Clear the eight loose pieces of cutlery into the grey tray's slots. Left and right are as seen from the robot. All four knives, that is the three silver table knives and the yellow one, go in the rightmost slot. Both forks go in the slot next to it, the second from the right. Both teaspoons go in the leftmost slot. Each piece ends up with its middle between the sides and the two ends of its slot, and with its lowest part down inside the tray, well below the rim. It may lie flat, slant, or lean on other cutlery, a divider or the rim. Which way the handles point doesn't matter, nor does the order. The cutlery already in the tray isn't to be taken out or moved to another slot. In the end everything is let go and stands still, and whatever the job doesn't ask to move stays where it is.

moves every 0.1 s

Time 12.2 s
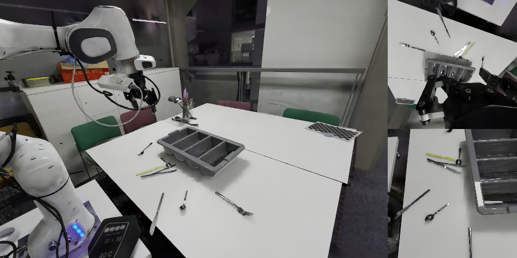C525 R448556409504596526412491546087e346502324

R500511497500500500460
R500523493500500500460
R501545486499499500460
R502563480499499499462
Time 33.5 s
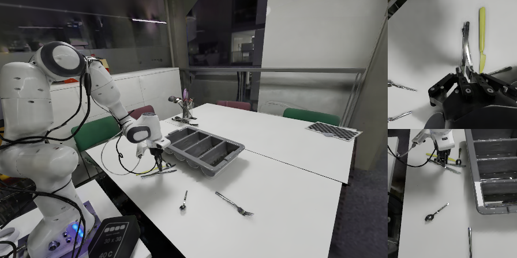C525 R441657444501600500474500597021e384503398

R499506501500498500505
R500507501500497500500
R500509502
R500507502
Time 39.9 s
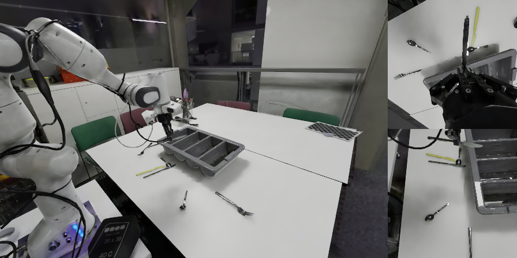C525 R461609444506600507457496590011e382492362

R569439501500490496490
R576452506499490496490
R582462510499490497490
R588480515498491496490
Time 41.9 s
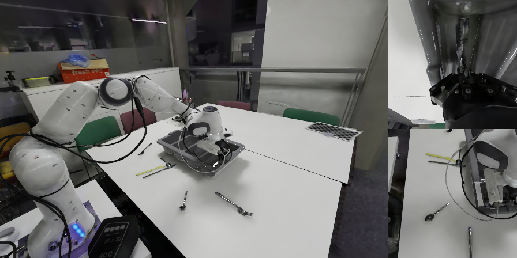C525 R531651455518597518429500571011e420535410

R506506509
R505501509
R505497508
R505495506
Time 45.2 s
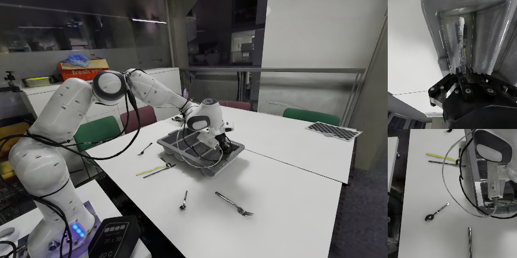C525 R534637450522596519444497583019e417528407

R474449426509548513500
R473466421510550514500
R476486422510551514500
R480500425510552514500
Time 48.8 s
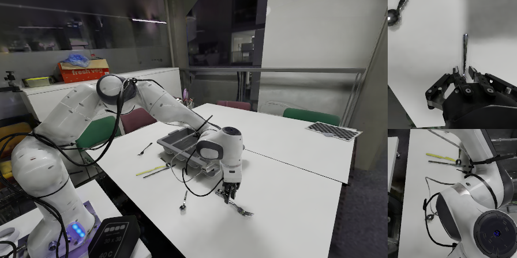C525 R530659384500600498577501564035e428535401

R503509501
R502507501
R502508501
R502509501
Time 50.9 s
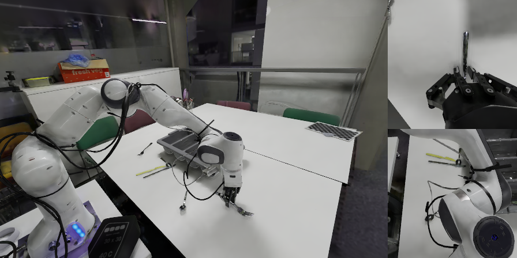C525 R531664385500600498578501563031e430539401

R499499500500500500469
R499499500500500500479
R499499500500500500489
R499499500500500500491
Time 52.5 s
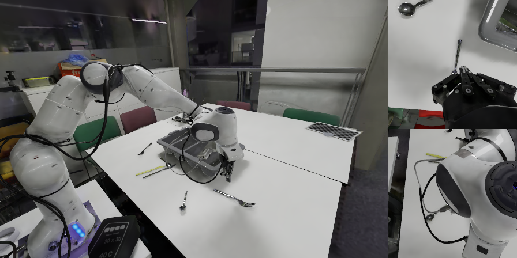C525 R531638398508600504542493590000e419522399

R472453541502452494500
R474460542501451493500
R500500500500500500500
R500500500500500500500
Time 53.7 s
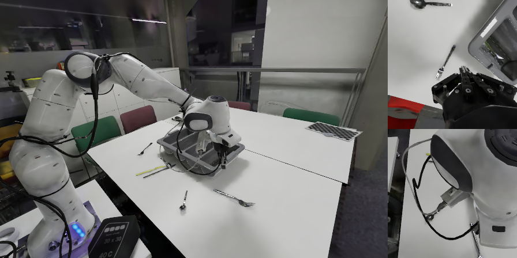C525 R527630407510599509513490599000e413515395

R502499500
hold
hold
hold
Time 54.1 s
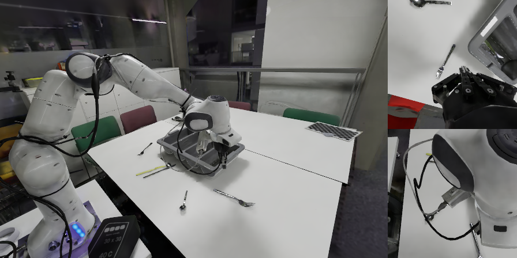C525 R528630407511599508513490599000e413515396

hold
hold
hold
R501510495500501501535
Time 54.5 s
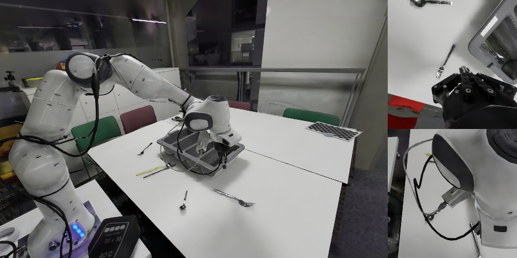C525 R528630407511599508513490599002e414516397

R503520490500502501535
R506532483499512504531
R509540478497520506522
R512545476496530508512
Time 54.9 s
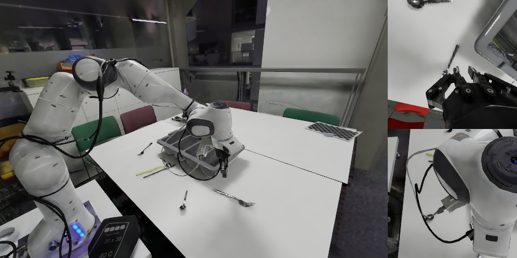C525 R528638402508599506525492596033e417520398

R513547477495537509500
R513546478495534508500
R514545478495530507500
R512539482496520505500
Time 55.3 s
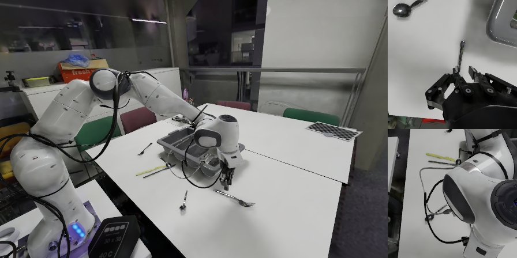C525 R531651395502600500554499584035e424530402

R511533485498512503500
R508520491499506502500
R505510497501504502500
R503503501502503501500
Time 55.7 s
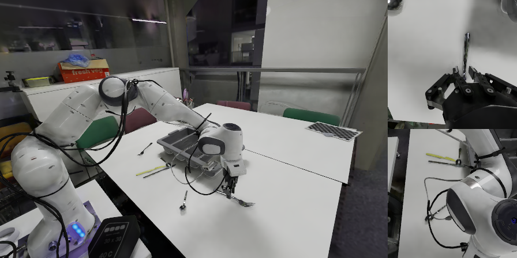C525 R533658392501600497558502581035e427537403

R501499503502503501500
R500499503502503501500
R499499502502503502500
R499500502502502502500
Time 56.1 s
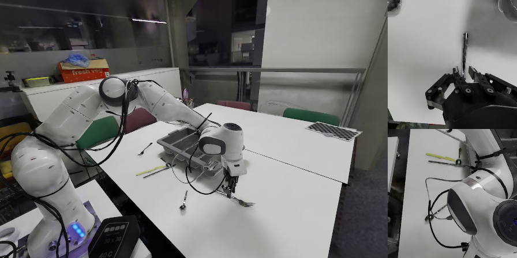C525 R533658392500600498560502580035e428537403

hold
hold
hold
R498499501
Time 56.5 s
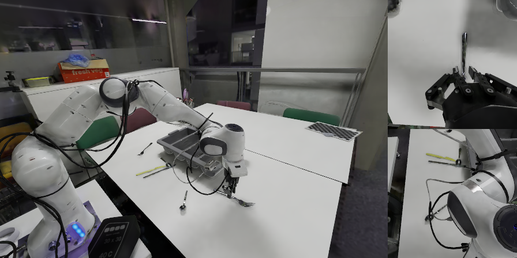C525 R533658392499600500561501579035e429537401

R498498500
R498498500
R498498499
R498498499
R498501501
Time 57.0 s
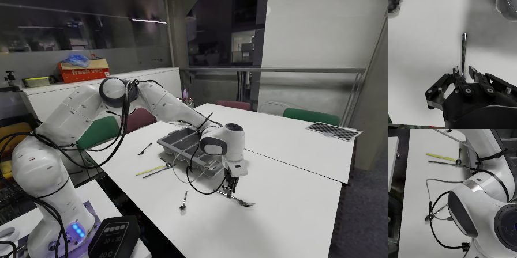C525 R533658392499600499560501580035e429537401

R499504502
R499505502
R499508501
R500510499
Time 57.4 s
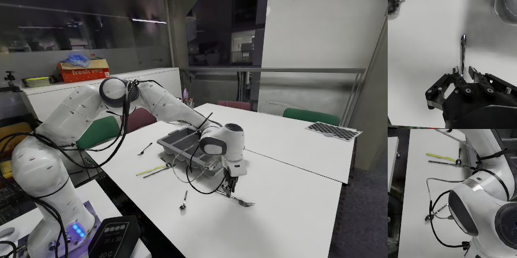C525 R533659394499600500560501580035e429537401

R501509498
R502511497
R502513496
R503515496
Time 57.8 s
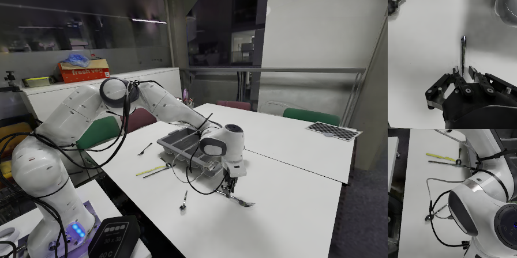C525 R532660394498600500560501580035e429537401

R503517496
R504515496
R506513497
R507510497498500497500
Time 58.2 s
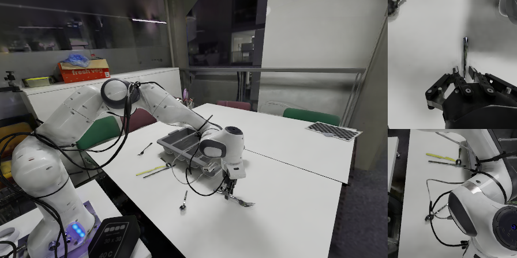C525 R531662394497600500560502580035e429538401

R508508497499500497500
R508508497499500497500
R508508497499500497500
R508507498499500497500
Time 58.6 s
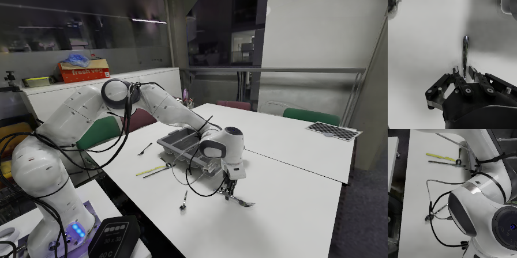C525 R532663393498600499560502580035e430539401

R506506499
R504504500
R502501501
hold
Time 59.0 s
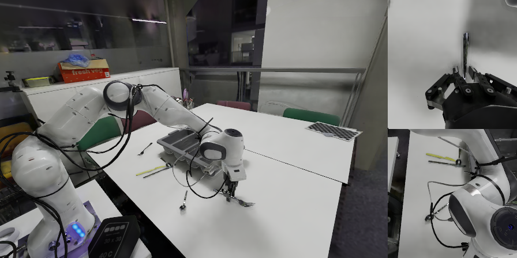C525 R533664393499600499561501579035e430540402

R500498501
R500498500
R499498499
R499498499
R499499499
R499499499
R499499499
R499499499
R499499499
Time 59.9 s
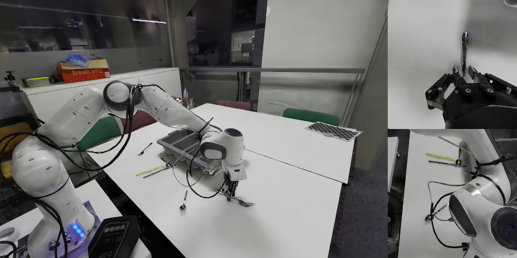C525 R534664393500600499561501580035e430541402

R498499500
R498499500
R498499500
R498499500
R498499500
R498499500
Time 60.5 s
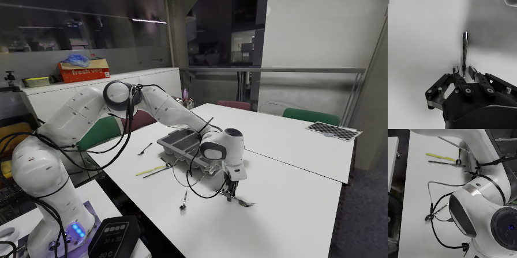C525 R534664393500600499560501580035e430541402

R498499500500500501464
R498499500500500501464
R498500501500500501468
R498500501500500501479
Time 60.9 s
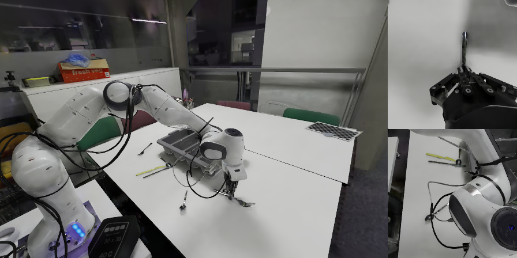C525 R534664393500600499560501580010e430541402

R498500501500500501489
R498500500500500501491
R498500500500500500491
R499500500500500500491
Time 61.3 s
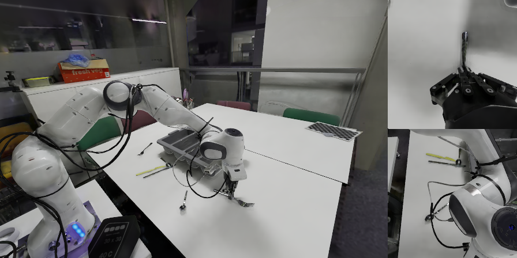C525 R533664393499600499560501580009e430540402

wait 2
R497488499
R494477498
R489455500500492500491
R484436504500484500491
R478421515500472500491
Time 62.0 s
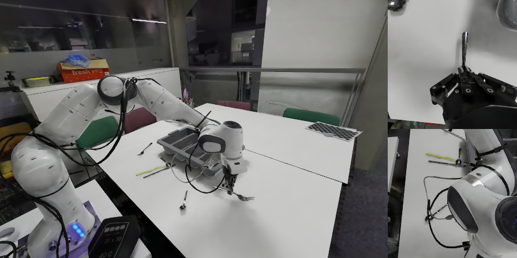C525 R532653394500600498553502585005e426534402

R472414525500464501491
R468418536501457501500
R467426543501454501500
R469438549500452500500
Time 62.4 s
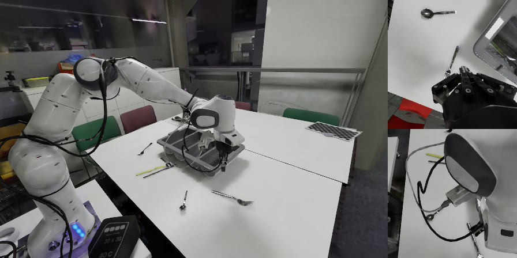C525 R525629406499600499513501599000e416519399

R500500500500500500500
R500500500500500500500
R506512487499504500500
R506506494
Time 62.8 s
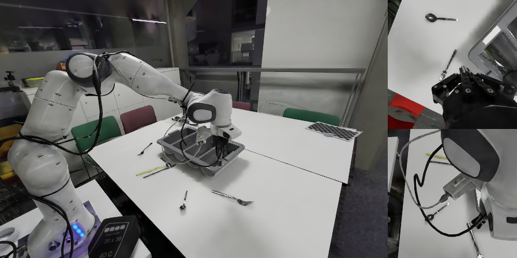C525 R522626407498600500508500600000e413516398

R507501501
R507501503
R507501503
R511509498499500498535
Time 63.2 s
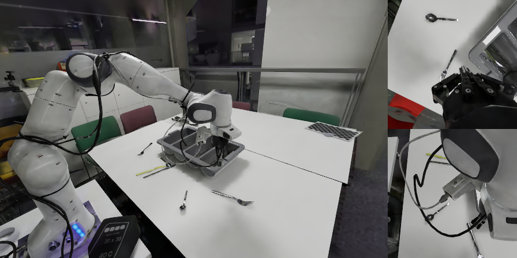C525 R522626407498600500507500600001e413516398

R515518493499500498535
R520529485499506498531
R525538480499512498522
R528543478499520497512
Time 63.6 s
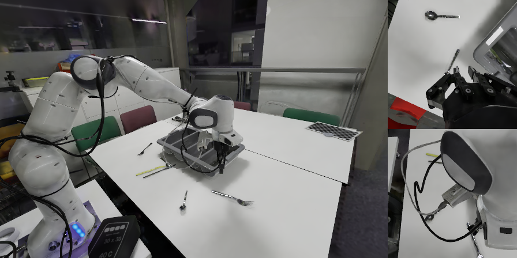C525 R524633403497600500513500599033e416519398

R530545479498527497500
R530545480497530497500
R531544482497531497500
R531543482498526496500
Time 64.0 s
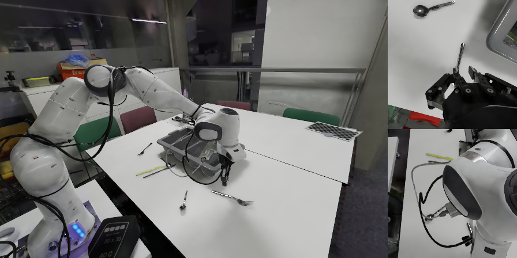C525 R528645396498600500538501593034e422527400

R531543482498521496500
R528537484499514497500
R526532487499509497500
R522521493499505497500
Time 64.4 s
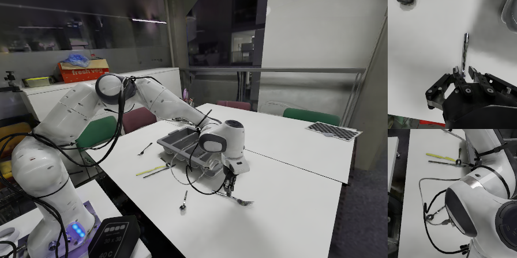C525 R532655391498600499548502588034e428534401

R518512498500504497500
R515506502500503497500
R513504503500503497500
R511503503500503497500
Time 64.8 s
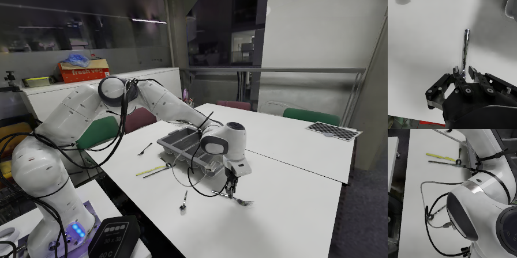C525 R534656390499600499548502587034e429536400

R511504501500504498500
R509504500500503498500
R507504499
R504503499
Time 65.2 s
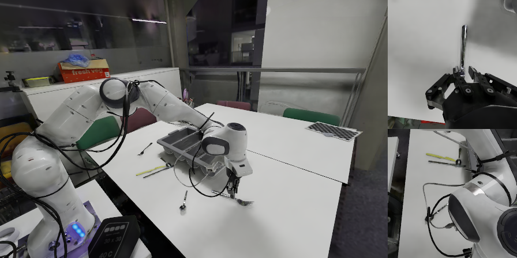C525 R536657391500600499551501586034e430538400

hold
hold
R499498501
R499498501
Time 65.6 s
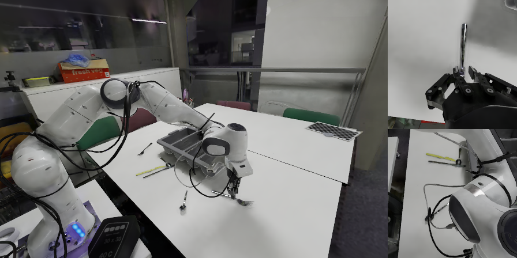C525 R537658391501600498551501586034e430538400

R498499501
R498499500
R498499500
R498499500
R498499500
R498499500
R498499500
R498499500
R498499500
R498499500
R498499500
R498499500
R496501500
R495503500
R493504500
R493505501500499500500
R495507501
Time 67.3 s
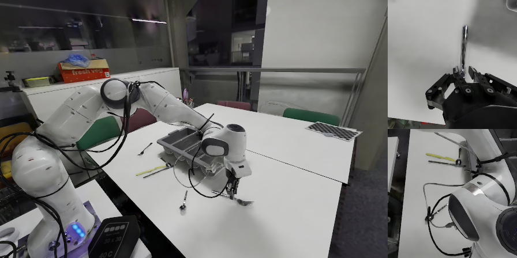C525 R536659391500600498551502586034e430538401

R497508501
R499507500
R500508499
R501510499
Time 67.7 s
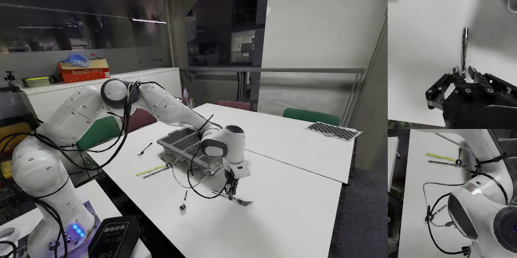C525 R534660391500600498551502586034e430538401

R502509499
R502511498
R503513498
R504512497
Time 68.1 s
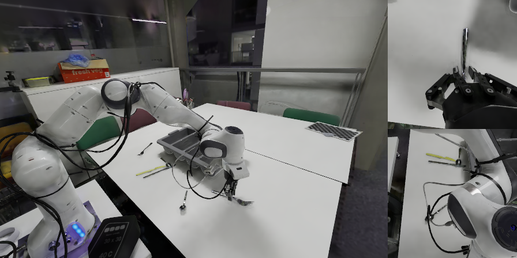C525 R534661392500600498551501586034e430539401

R504511497
R505508497
R505506497
R505506497
R505505497
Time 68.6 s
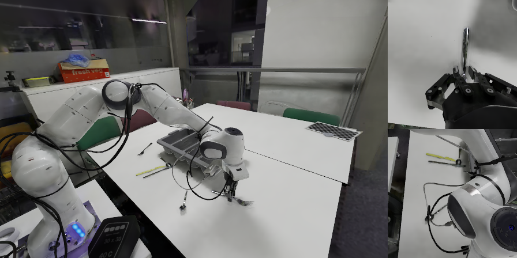C525 R534663391500600498551501586034e430539401

R505505498
R504504499
R504502500
R503501501
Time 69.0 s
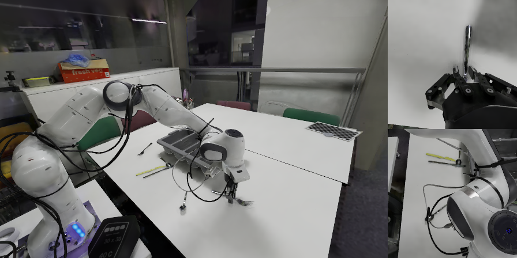C525 R534664391501600498550501586034e431540401

R503500502
R502500502
R501500501
hold
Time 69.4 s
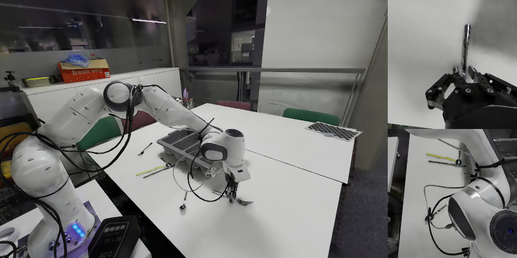C525 R535664391501600498550501587034e431541401

hold
hold
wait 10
R498499500500500501465
R498499500500500501465
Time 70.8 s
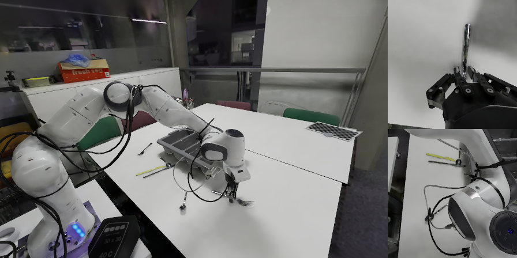C525 R535664391501600498550501587025e431541401

R499499500500500501469
R499499500500500500480
R500499500500500500490
R500499500500500500492
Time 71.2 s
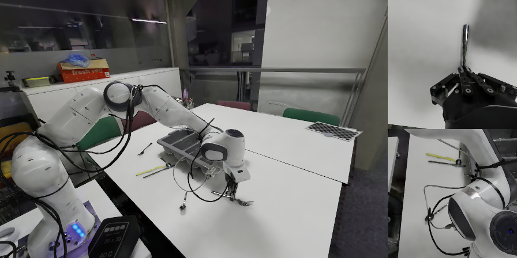C525 R535664391501600499550501587008e431541401

R500499500500500500492
R500499500500500500492
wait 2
R500496500
R500494500
R500490500
R499486499
R499481498
R498478498
